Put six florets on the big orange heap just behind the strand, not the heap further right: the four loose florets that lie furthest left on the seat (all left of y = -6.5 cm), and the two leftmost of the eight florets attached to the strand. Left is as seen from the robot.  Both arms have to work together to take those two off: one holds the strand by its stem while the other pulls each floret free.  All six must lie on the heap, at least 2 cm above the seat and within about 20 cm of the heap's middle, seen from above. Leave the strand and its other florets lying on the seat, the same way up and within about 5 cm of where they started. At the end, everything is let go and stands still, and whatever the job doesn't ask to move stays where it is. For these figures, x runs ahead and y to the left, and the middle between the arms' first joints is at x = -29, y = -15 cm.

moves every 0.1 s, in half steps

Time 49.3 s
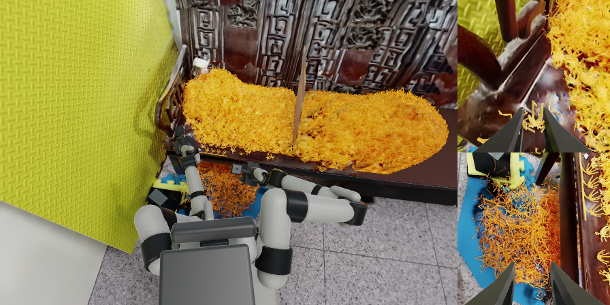C560 R507784382442576531517474595032e590702315 L439788438477548584596497528018e470748316

L551482514502510498490
L570474524504514498490
L543480515502508498490e492500503
L545486516502510498490e490500505
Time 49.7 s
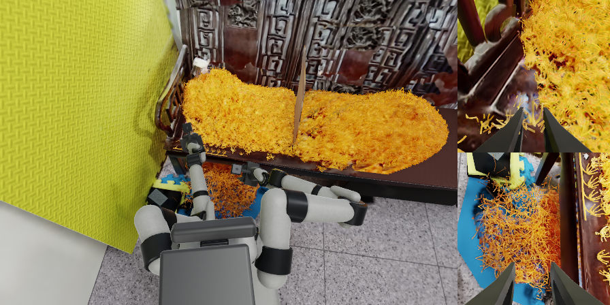C560 R507784382442576531517474595032e590702315 L449786441484548586598495521018e471748316

L549482520502510500490
L568476527504514498490
L545476520504508498490
L542476521504508498490
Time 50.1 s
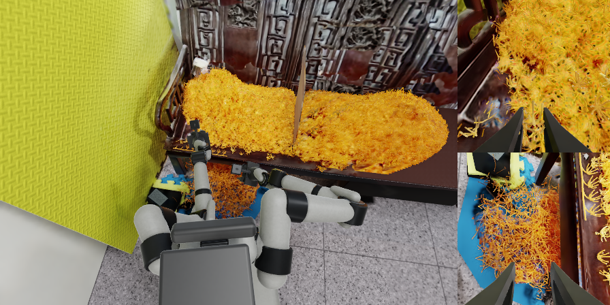C560 R507784382442576531517474595032e590702315 L459784444491548587599493514018e471747318

L554478524504512498490
L574474530504516498490
L548472524506510498490
L544474524508510499490e489490517
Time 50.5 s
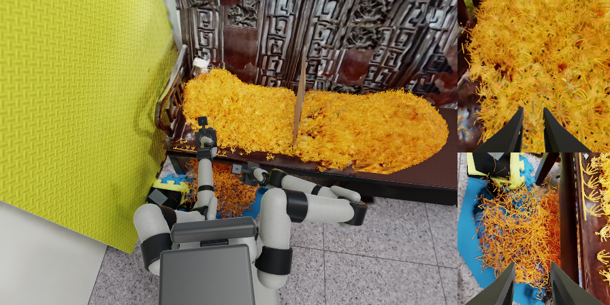C560 R507784382442576531517474595032e590702315 L470782448499547588600492505018e471745321

L556478526508514499490e484486523
L566480529506516498490
L538480523506510498490
L534482521508514497490
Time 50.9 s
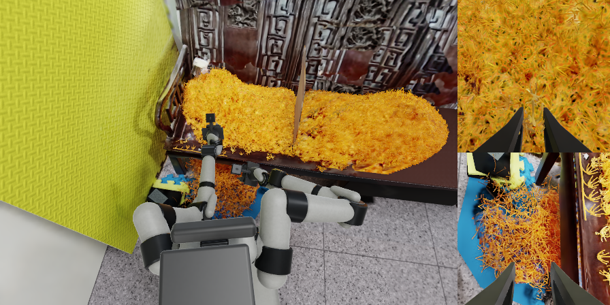C560 R507784382442576531517474595032e590702315 L480780451508544589600491495018e469742325

L537484519512518497490
L535490517510516497490
L523496514508512497490
L511494511506508498490e477494512
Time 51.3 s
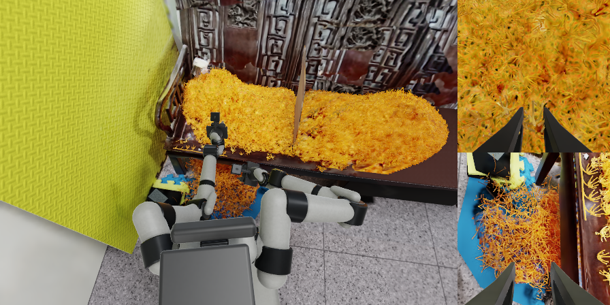C560 R507784382442576531517474595032e590702315 L487780454519539590598489484018e468741327

L501496510e479492514
L495502512
L497506510
L495502510
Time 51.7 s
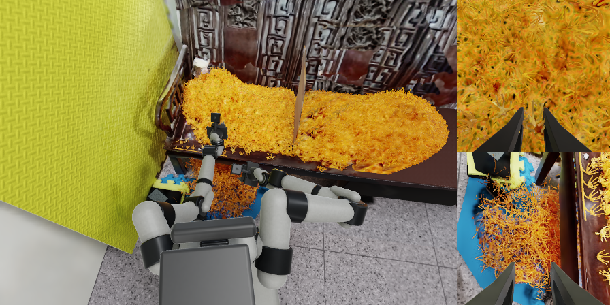C560 R507784382442576531517474595032e590702315 L488782455520539590598489483018e466739329

L501496512
L501494514
L499496512
L497494510
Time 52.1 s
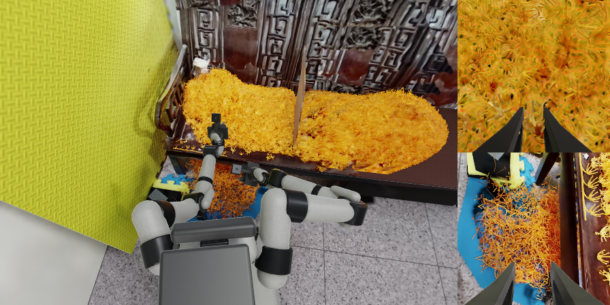C560 R507784382442576531517474595032e590702315 L488784456520539590598489482018e466737331

L497490508502498500514e489490511
L497488508502498500507e489494509
L495488508502498500506
L496494504
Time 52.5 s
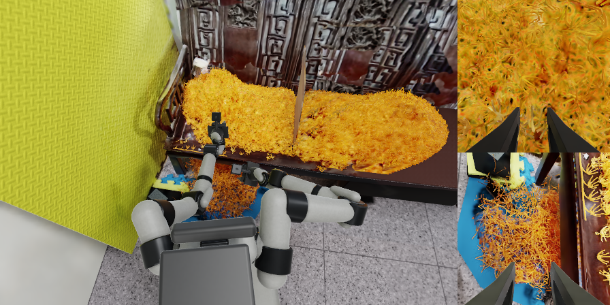C560 R507784382442576531517474595032e590702315 L489783456520539590598489483025e465736333

L496496502
L496496504
L498496504
hold
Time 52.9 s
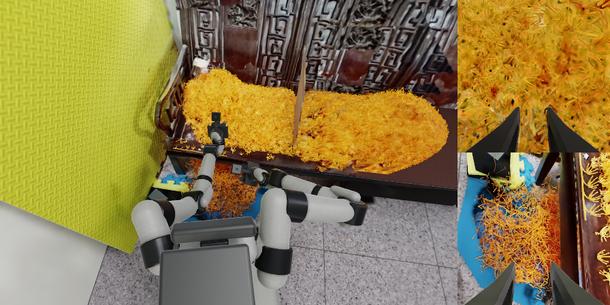C560 R507784382442576531517474595032e590702315 L488783457520538590598489483025e465736333

hold
hold
hold
hold
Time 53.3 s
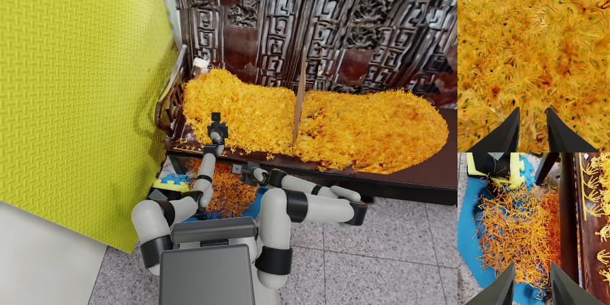C560 R507784382442576531517474595032e590702315 L488783457519538590598489484025e465736333

hold
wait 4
L496492496
L492488493
L489468485
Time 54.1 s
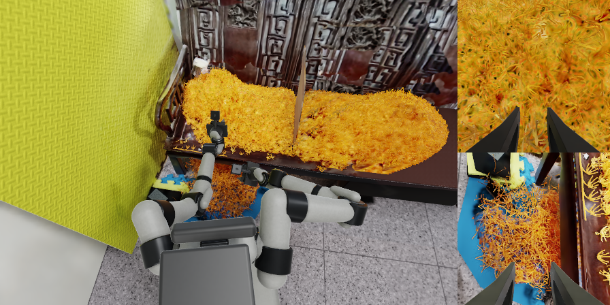C560 R507784382442576531517474595032e590702315 L487779457519537591598490484025e464738331

L488464473
L462482467496506506521
L441512465493512511521
L440528469493512511514
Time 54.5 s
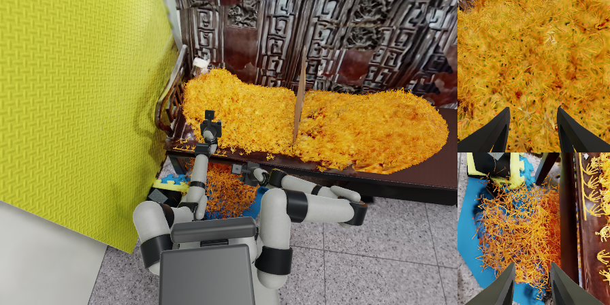C560 R507784382442576531517474595032e590702315 L479775452521540589598494480045e459745324

L444532468493510510500
L446524468493512508500
L444518470495510508500
L442526467496510506500
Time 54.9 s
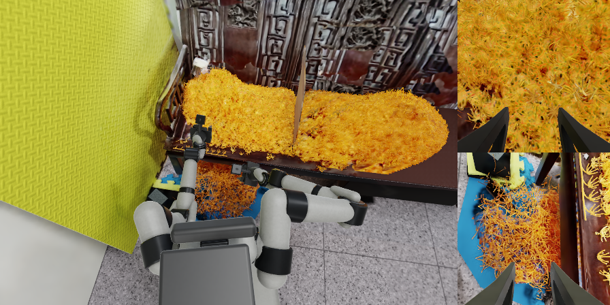C560 R507784382442576531517474595032e590702315 L468778447524543587596499474046e450748319

L438530467496510506500
L438528469496508506500
L440526469496508506500
L442526469496510506500
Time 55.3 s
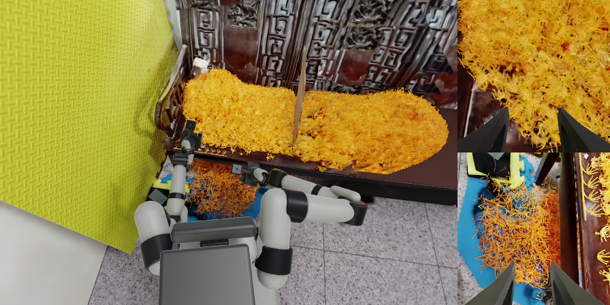C560 R507784382442576531517474595032e590702315 L456783442527546585595502469046e442750314

L442524471496508506500e448500478
L440524473494510506500e447496482
L438520475496512506500
L439516479496512506500
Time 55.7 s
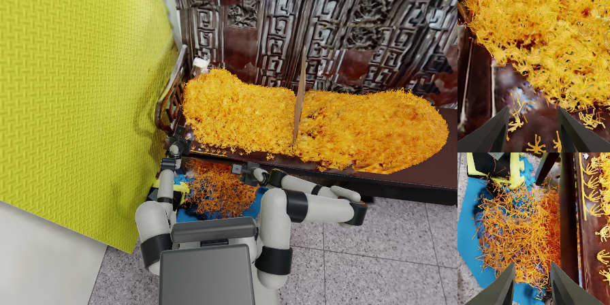C560 R507784382442576531517474595032e590702315 L443789436530551581593504463046e433750311

L449514486494514506500
L460512493492516505500
L462506499494512506500
L468504500496510504500
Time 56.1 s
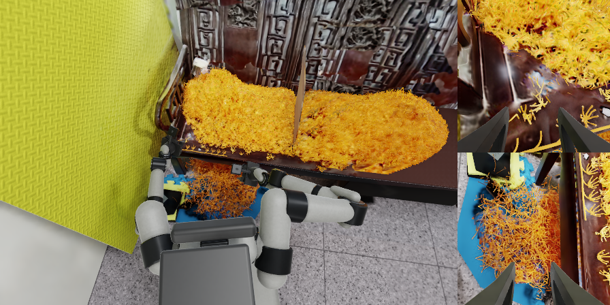C560 R507784382442576531517474595032e590702315 L435791435535555576589506455046e426747312

L480504498496510502500
L490510499496506500500
L500512502
L508514503
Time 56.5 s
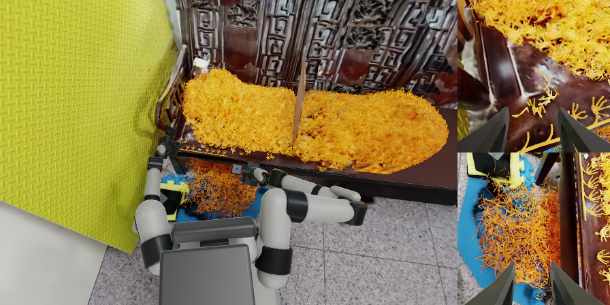C560 R507784382442576531517474595032e590702315 L432793435536557574588505453046e424746313

L510512501
L512508503
L510508505
L510510503
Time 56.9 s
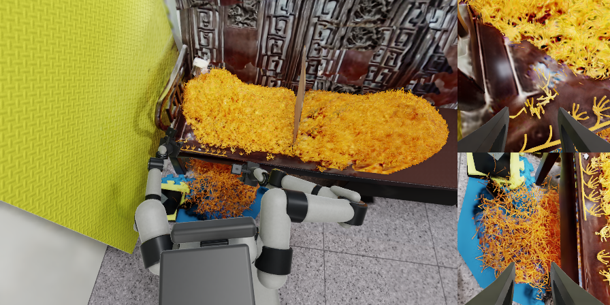C560 R507784382442576531517474595032e590702315 L433795436537556574588505453046e425745314

L508506503
L508502501
L508500501
L508498501
L508498501
L508498501
L506498500
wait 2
L508514507
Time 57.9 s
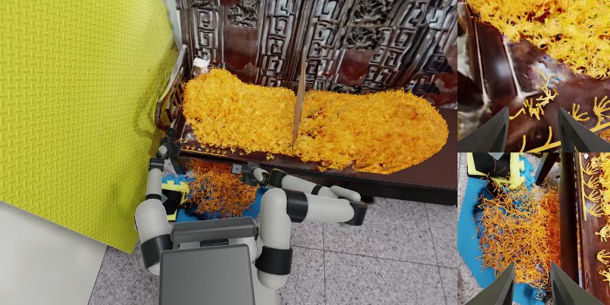C560 R507784382442576531517474595032e590702315 L433796436537556574588505453046e426745315

L515526515
L515528515
L509522511
L501512508
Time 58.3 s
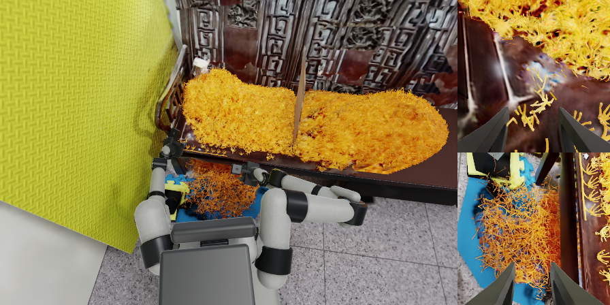C560 R507784382442576531517474595032e590702315 L436801438538557573587504452046e429744319

L500508504
L498506504
L496508504
L496506504500498502460
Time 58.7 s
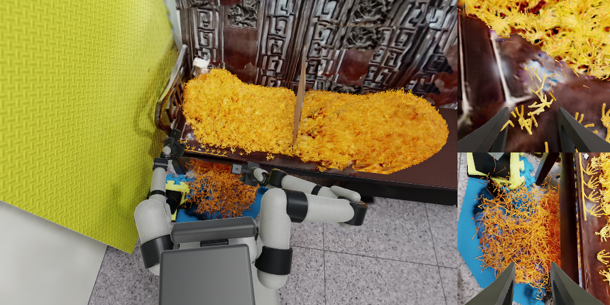C560 R507784382442576531517474595032e590702315 L436802439538557573587504451039e429743320

L496502502502498502460
L496498502502498500468
L496500502500498500483
L496500502500498500483
